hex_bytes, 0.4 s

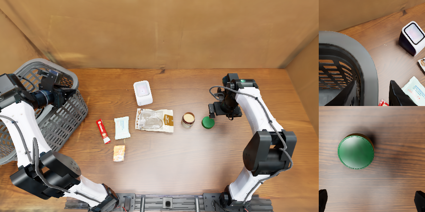R 291 737 337, 0 100 -1, 100 0 2, 92. L -375 569 380, 39 58 72, 88 -1 -47, 33. Camera 858, -1 88 47, 100 1 0

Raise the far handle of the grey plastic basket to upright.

8008008008008008001937E97FF8087F68107EEC71
